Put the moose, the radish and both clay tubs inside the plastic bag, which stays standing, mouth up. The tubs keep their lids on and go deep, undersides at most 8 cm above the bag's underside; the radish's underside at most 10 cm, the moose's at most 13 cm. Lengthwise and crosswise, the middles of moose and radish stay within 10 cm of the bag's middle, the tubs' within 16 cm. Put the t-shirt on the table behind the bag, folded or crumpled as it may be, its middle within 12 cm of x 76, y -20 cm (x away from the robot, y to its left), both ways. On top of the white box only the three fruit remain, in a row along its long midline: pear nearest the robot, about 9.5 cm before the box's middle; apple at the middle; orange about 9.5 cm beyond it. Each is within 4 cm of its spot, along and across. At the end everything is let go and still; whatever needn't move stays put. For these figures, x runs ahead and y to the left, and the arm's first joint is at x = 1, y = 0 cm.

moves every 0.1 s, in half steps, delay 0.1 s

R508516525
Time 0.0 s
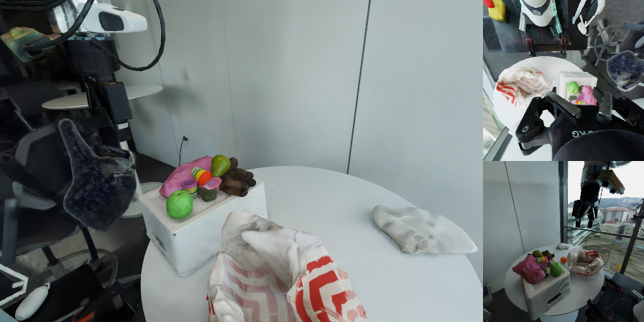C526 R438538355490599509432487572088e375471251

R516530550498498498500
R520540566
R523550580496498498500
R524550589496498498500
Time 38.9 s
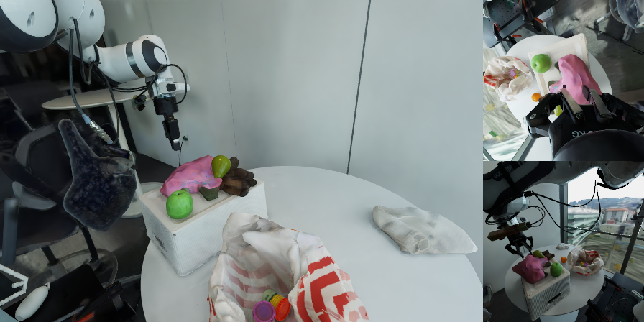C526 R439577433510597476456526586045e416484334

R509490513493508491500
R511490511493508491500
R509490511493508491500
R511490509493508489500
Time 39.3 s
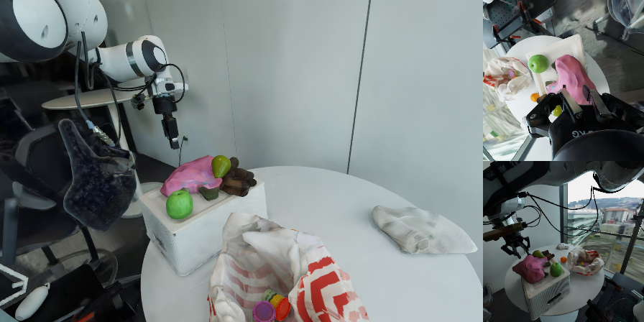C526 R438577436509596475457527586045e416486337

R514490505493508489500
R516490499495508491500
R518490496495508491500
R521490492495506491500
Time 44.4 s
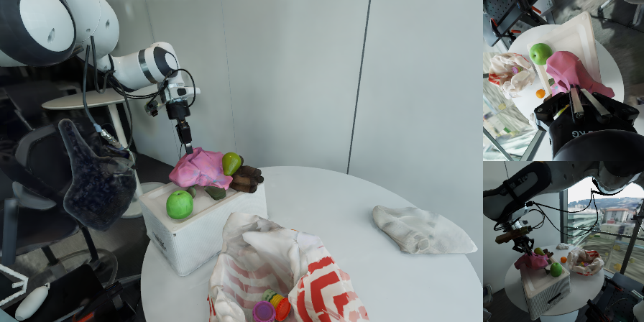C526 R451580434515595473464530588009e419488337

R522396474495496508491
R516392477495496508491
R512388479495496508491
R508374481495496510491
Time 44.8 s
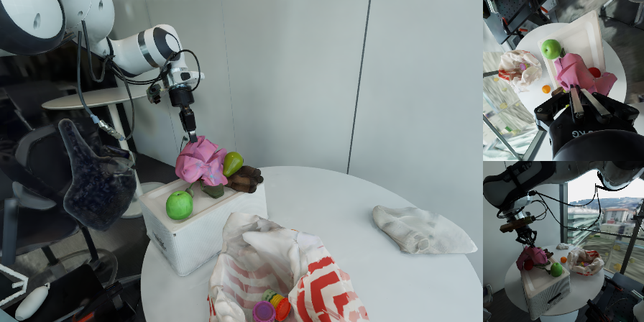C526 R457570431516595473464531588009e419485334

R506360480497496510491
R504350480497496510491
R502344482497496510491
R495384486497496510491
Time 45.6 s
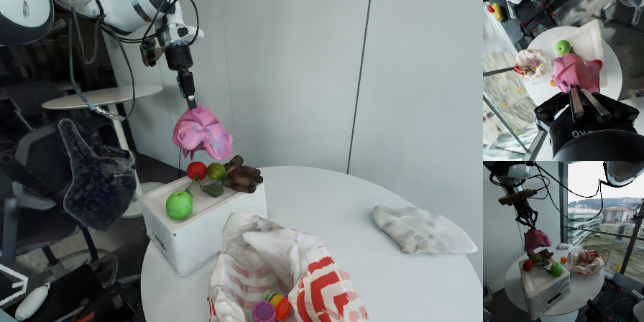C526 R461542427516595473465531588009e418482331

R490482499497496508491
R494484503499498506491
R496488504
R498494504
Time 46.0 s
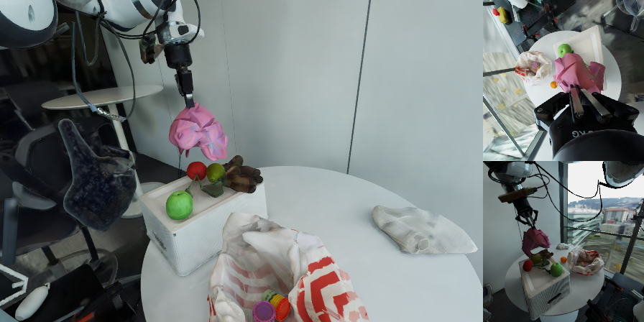C526 R460540426513595471462531587009e419483332

hold
hold
hold
hold
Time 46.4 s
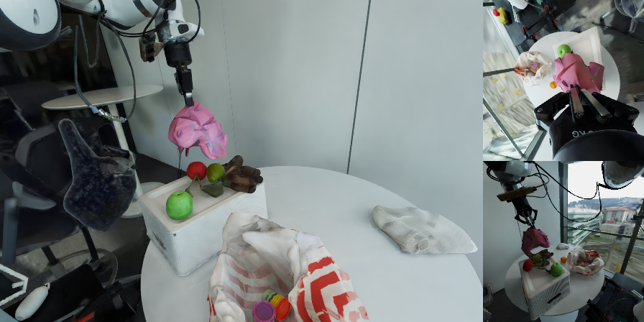C526 R459539427512595472462531587009e419484333

hold
hold
hold
hold
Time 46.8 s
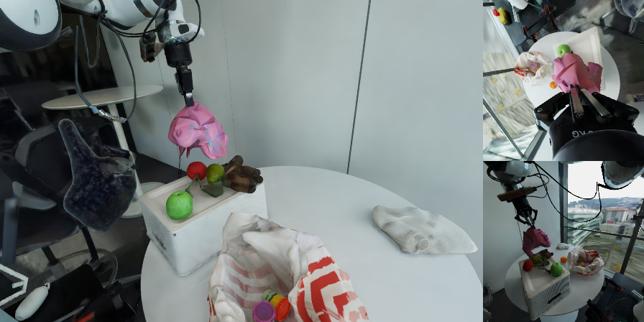C526 R459540427512595472462531587009e419484333

hold
hold
hold
hold
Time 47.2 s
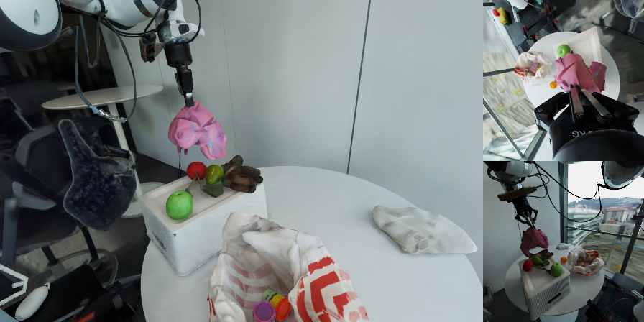C526 R460540427512595472462531587009e419484333

hold
hold
R524490484
R549482468500498498491
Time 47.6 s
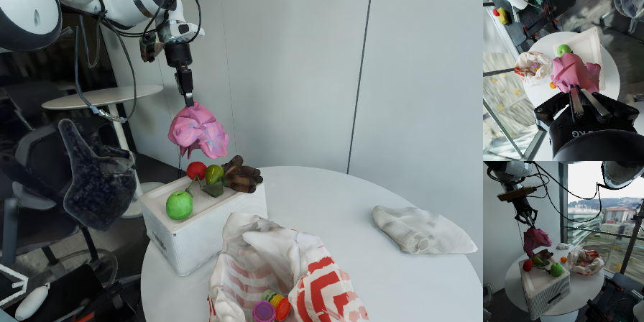C526 R460540427512595472462531587009e419483332

R568474456
R583474447500494498491
R588478444500492498491
R585484446500492498491
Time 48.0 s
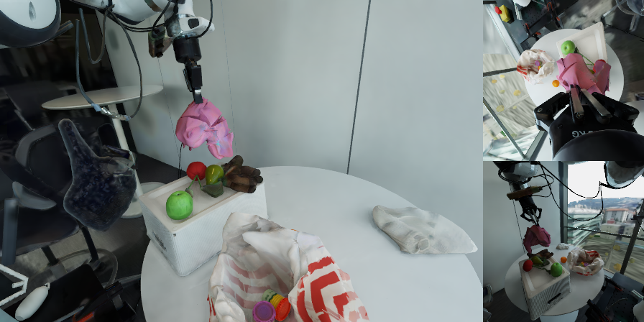C526 R469537422511595472462530588009e422482330

R587492450500492496491
R589498454502490496491
R586502458502490496491
R588504456502490496491
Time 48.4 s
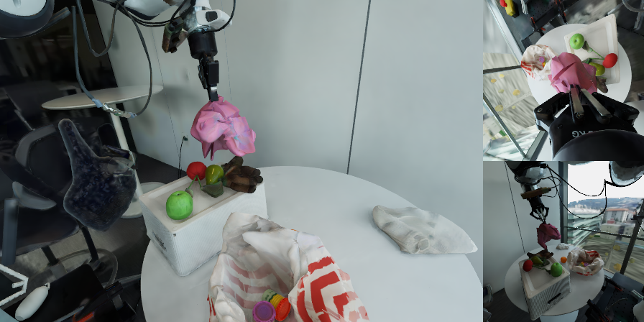C526 R480535416511595472461530587009e424481327

R590506456502490496491
R588506456503492494491
R588506456503492494491
R589508454503490494491
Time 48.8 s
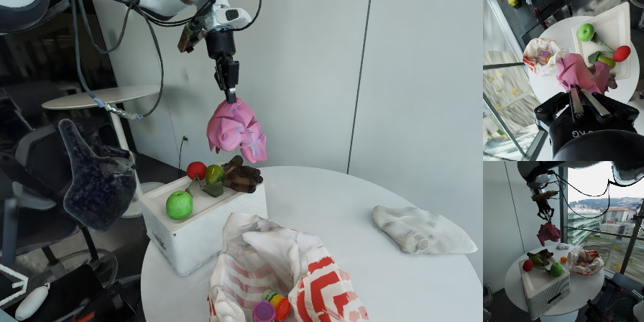C526 R494536409511596473459529587009e428480324

R588508456500490496491
R589510454500490496491
R591512454501490494491
R588516458503490494491
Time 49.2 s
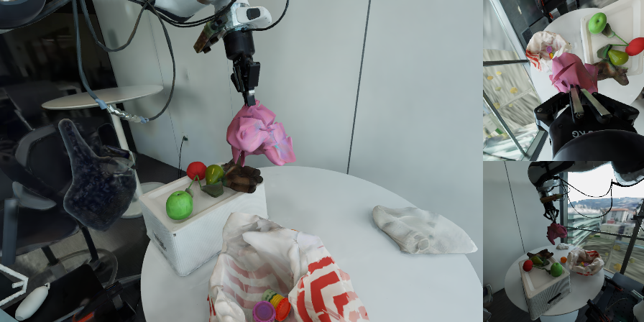C526 R505537403511596474458528586009e430480322

R588520458501490494491
R590522458500490496491
R588524460500492496491
R590528460500492496491
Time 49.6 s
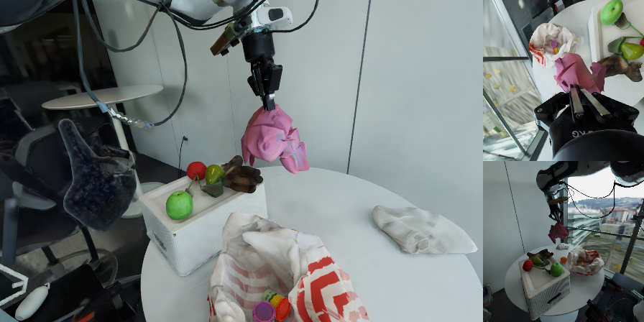C526 R518540395512596475456528586009e434480319

R592532462500490496491
R590532464500490496491
R590534464502490496491
R592534464503490494491
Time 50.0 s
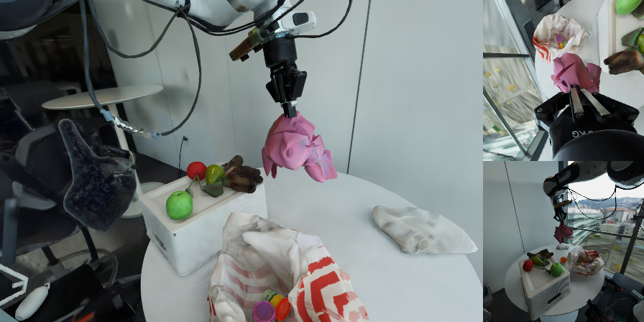C526 R530544388513596475455528585009e438482318

R590534464502492496491
R590534464500492496491
R590534464500492496491
R589532468502490496491
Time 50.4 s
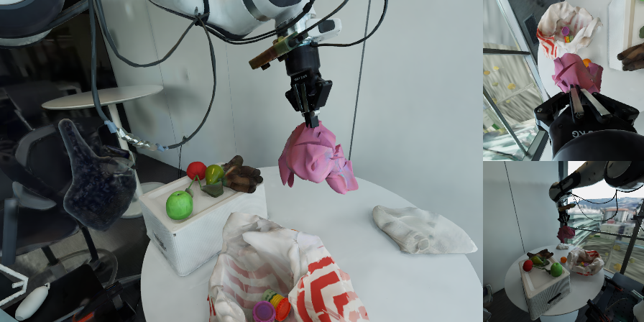C526 R541548381514596476454528584009e442483317

R591536470502490496491
R591542472502490496491
R589544474502490496491
R582556479504492496491
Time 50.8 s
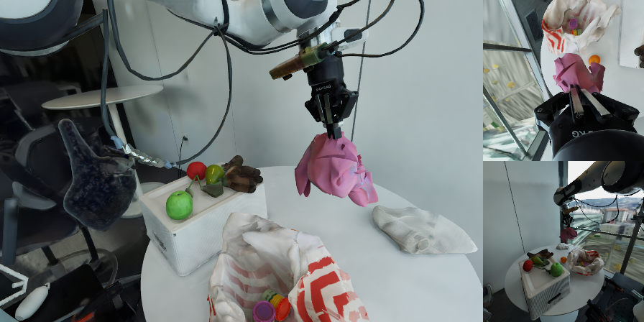C526 R553554373515596476452528583009e447487316

R576566483504492496491
R570568486504492498491
R559578491502492498491
R549584496502494498491
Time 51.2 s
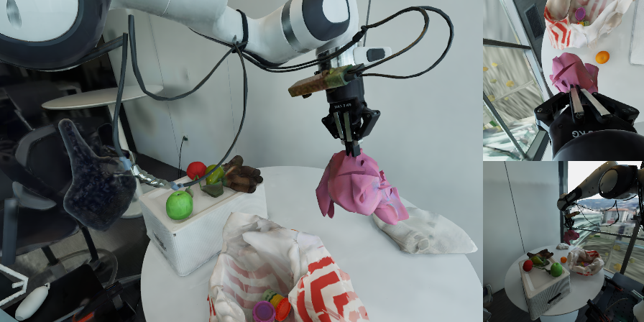C526 R562564368515596477451527583009e452491316

R542586502502494496491
R532592505502494496491
R522594506502494496491
R516594505
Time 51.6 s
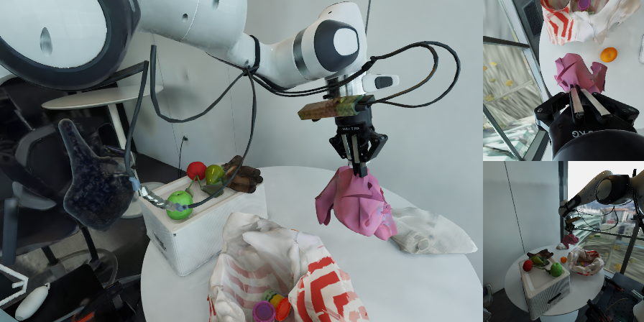C526 R566577368515596478450527582009e456496317

R512594503
R510594501
R510594501
R508594501
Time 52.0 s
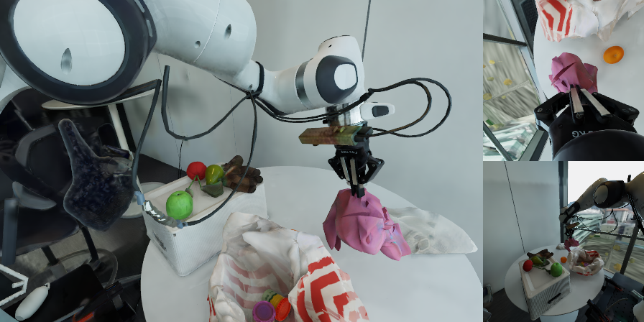C526 R567591368515596478449527581009e458500318

R508596503
R510594503
R510596501
R512592501
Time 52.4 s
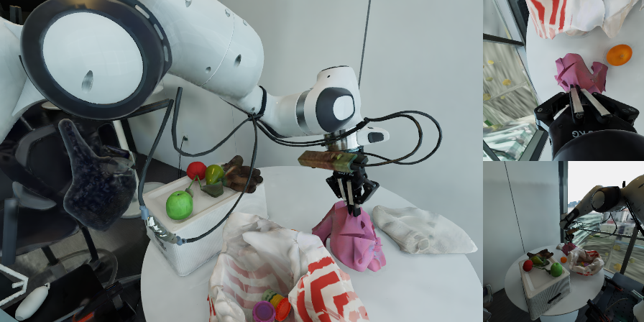C526 R566604368515597479448526582009e460504319

R512584501
R512562501499500494491
R512554501499500494491
R514546501499500494491
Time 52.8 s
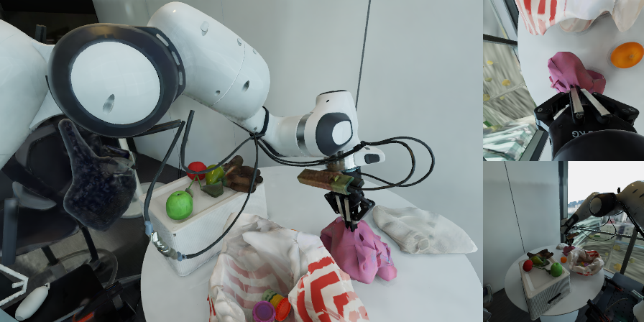C526 R566616368514597479448525582009e462509321

R516542503499500494491
R518530504499500492491
R518526504499500492491
R520522504499500492491
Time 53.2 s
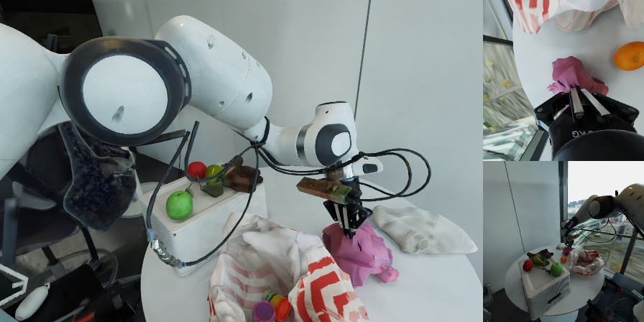C526 R566623367514597479449525582009e463512321

R518524504499498492491
R518526504499498492491
R518528504499498492491
R518530504499500494491
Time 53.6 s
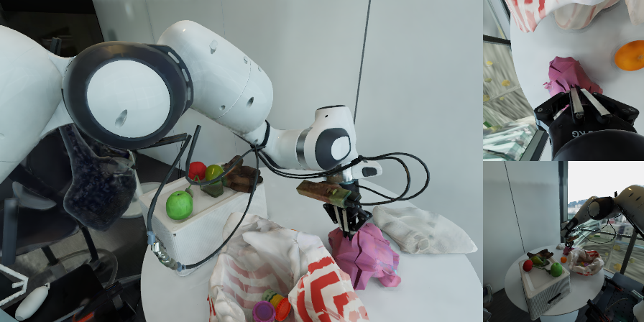C526 R566625368514597479449525582009e464513322

R518526502499500494491
R520520504499500492531
R520516504499498492531
R520510504499498492530
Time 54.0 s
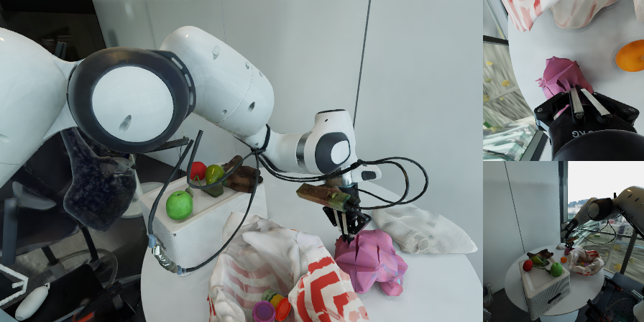C526 R566627368514597479449525582014e464514322

R518508504499498494521
R518504504499498494512
R516504503499498494500
R510504503
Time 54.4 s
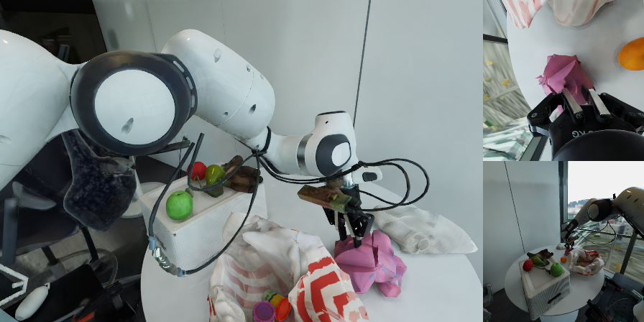C526 R567628368515597480449525582040e464515322

R506504503
hold
hold
hold
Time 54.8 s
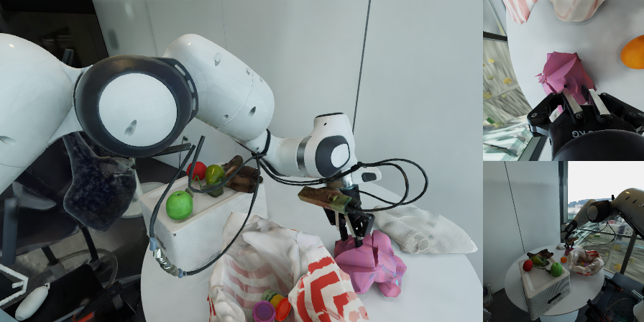C526 R568629368517596479449527582040e464516323

hold
hold
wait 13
R498452500
R498404500
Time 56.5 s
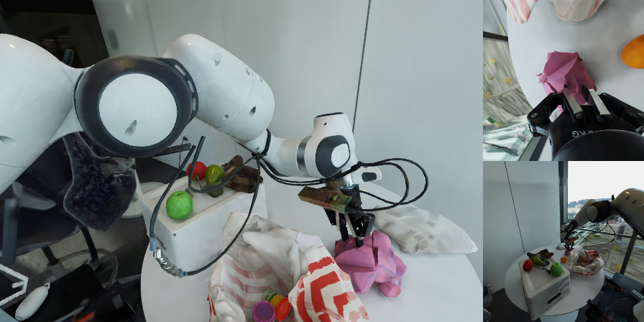C526 R568628368518596479449527582040e464515323

R496360498
R490332495
R476328498499498508500
R462334502501494512500
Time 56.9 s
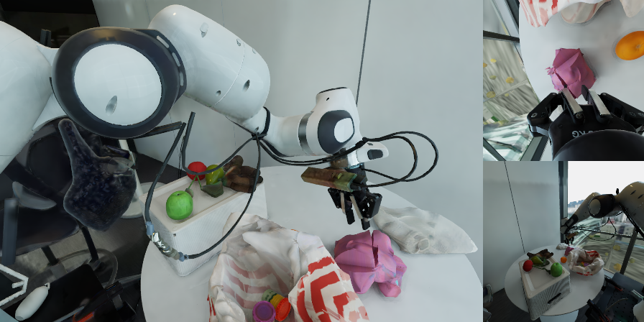C526 R571611369520596479451528583040e462508321

R434360522505492514540
R412382540507490515540
R395424549507490515540
R387456552505490514537
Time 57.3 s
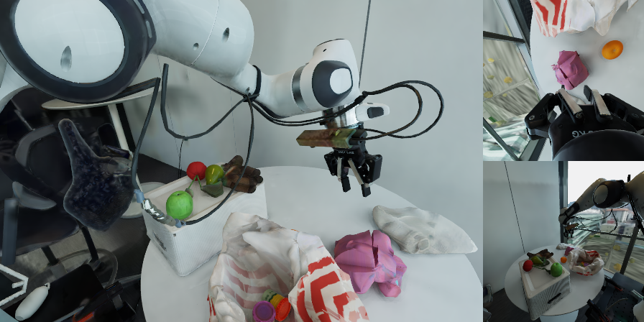C526 R566589372519596481449526582056e456498319

R387478546505492514528
R390490542505496514519
R392494542505498512510
R394494540505498512500
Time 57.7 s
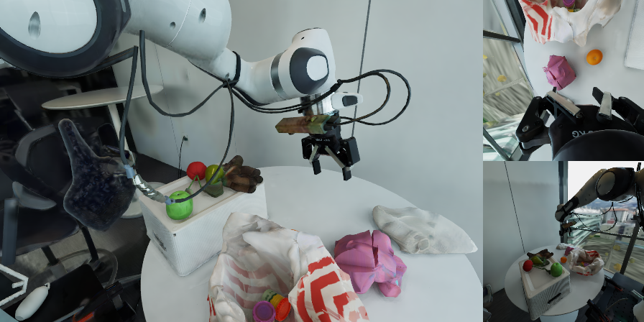C526 R553585381516597484445522580088e450492319

R394494542505498511500
R393492544505498511500
R398492543505500509500
R397492545507500509500
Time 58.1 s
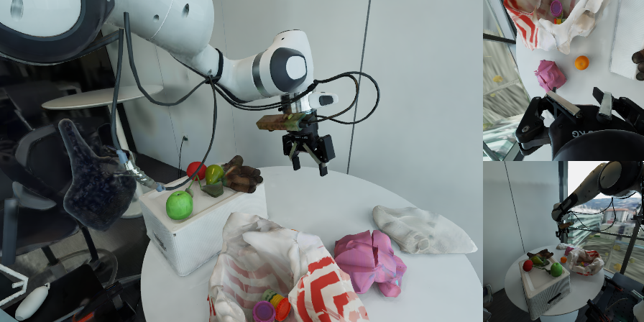C526 R541585388513598485443520580088e446488320

R397492545507500509500
R401494545507498509500
R401494545507498507500
R401494547507498507500
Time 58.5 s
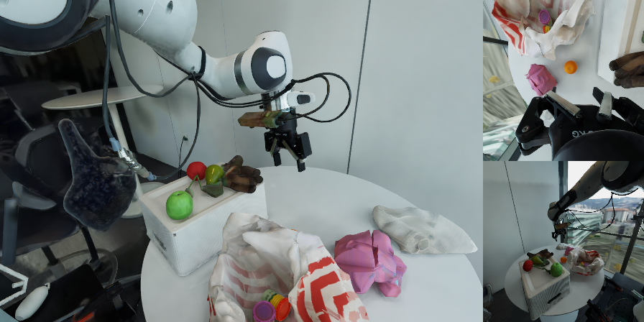C526 R528585396511598486442518579088e442486321

R405494548507500507500
R403494547507500507500
R403492549509498507500
R407494548509498507500
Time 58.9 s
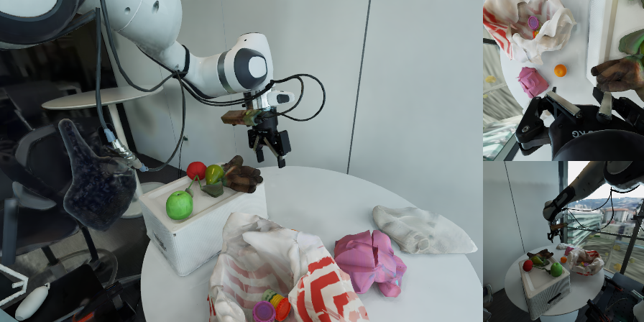C526 R518585403510599487441516579088e438484321

R405492548509498507500
R405494548507500507500
R407494546507500507500
R405494548507500507500
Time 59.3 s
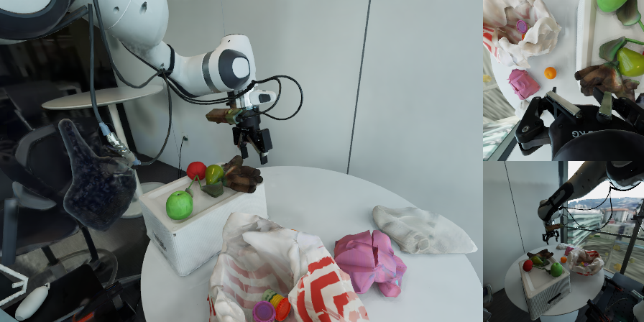C526 R504585411508599490439513578088e434482323

R405494548507498509500
R409492546507498509500
R409492546507498507500
R407492548507500507500
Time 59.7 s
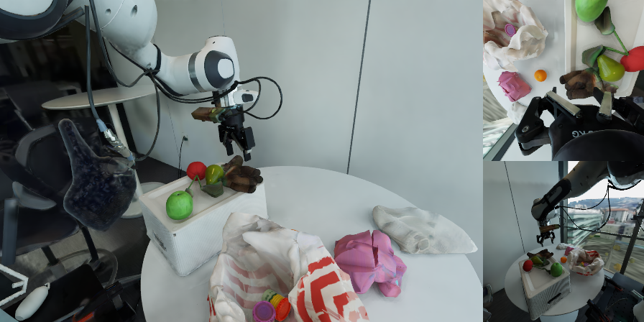C526 R493585418507599492438511578088e432482324

R407494546507500507500
R407494548507500507500
R407494548507498509500
R411494546507498509500
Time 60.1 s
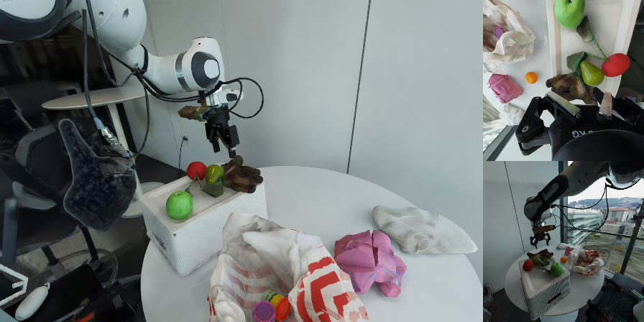C526 R480584427505600494437508577088e428482326

R411494548507500509500
R413494550507500507500
R417494551507500507500
R436496540505500507500
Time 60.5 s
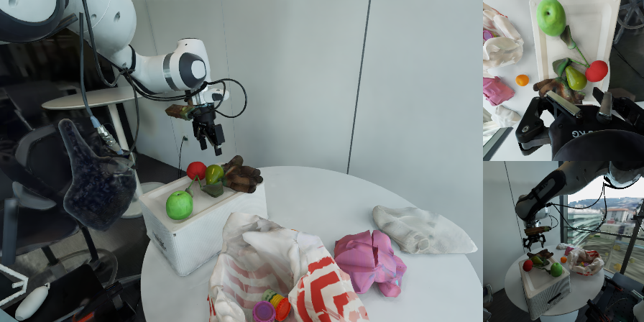C526 R468584433504600496436505576088e425482327

R446496537505500507500
R455498534505500509500
R457498534505500509500
R461500535505500509500
